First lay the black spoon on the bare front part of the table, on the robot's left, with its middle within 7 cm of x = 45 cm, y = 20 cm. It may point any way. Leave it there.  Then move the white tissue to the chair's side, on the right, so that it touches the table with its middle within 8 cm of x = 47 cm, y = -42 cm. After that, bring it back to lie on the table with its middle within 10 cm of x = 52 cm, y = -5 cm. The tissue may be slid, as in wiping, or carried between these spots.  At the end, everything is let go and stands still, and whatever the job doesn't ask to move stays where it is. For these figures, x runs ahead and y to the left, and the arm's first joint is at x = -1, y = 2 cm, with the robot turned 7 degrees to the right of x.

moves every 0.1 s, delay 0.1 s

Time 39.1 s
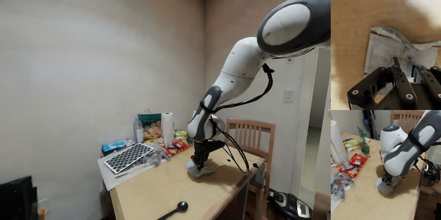C508 R545614401499600499414499448021e582466328

R492497480
R498497485
R502496489
R503496490
R503496490
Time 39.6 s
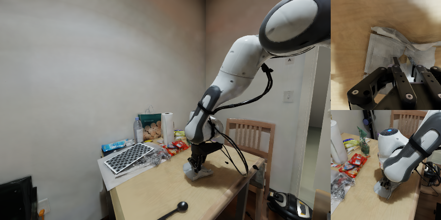C508 R541614397499600499414499449021e581466326

R503496490
R503496490
R502496492
R502497496
R502497500
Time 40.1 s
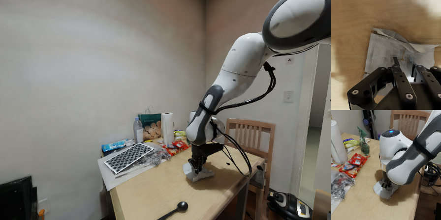C508 R542614394500600500414500450021e581465324

R501498504
R501498505
R500498505
R500498505
R499498504
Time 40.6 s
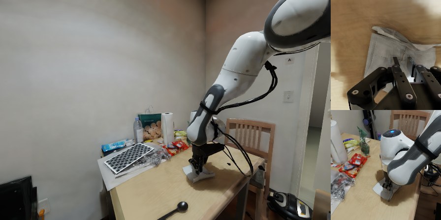C508 R542614394500600500413500450021e581464324

R499499503
R498499503
R498499502
R498499502
R498499502
R498500502
R499483501500500500540
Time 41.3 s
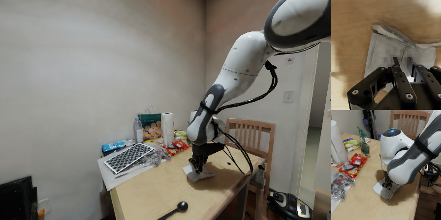C508 R542613394500600500413501450021e582464323

R500466501500500500540
R506440500499500500540
R511419497498501500540
R519411496498501501540
R525412494498502501537
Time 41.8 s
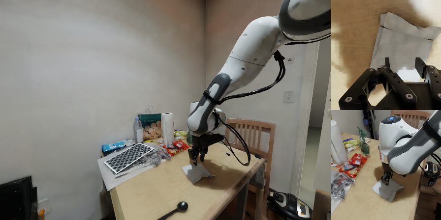C508 R544595398501600502414502449061e589457317

R525431490498502501528
R523451488497501500518
R515474486497501500509
R509490488
R505499490
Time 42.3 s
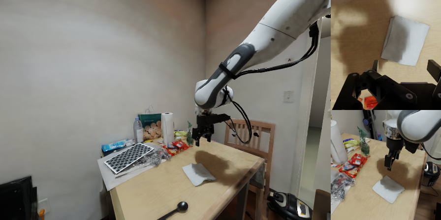C508 R550575399499600502414500449088e602450309

R504502491
R504502492
R503501493
R502500495
R501498496
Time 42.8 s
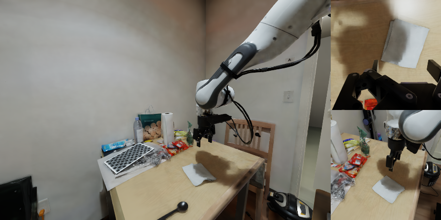C508 R551576397500600500414500450088e603449308

R500498497
R500498499
hold
hold
hold
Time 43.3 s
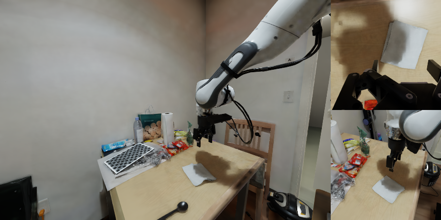C508 R551576396500600500413500450088e603449308

hold
hold
hold
hold
hold
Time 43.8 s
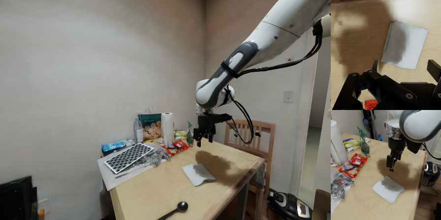C508 R551576396500600500413500450088e603449308

hold
hold
hold
hold
hold
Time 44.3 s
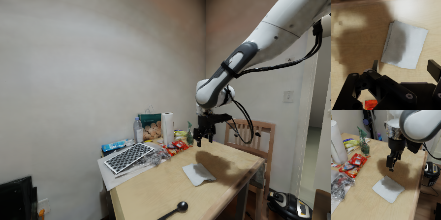C508 R551576396500600500413500450088e603449308

hold
hold
hold
hold
hold
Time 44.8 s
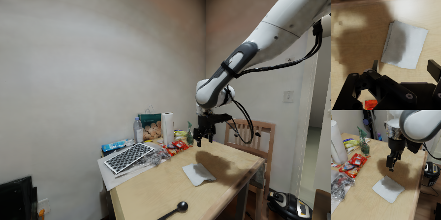C508 R551576396500600500413500450088e603449308

done
